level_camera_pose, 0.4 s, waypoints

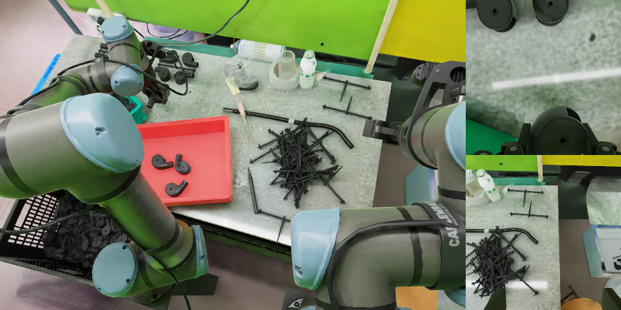R 222 545 251, 13 89 44, 96 0 -28, 88. L -381 881 599, 0 100 0, 92 0 -40, 49. Camera 957, -13 91 39, 99 15 0
R555636313513589544596500472088 L405720400500600500592500460049

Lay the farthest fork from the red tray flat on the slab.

L398733416500600499589500455009
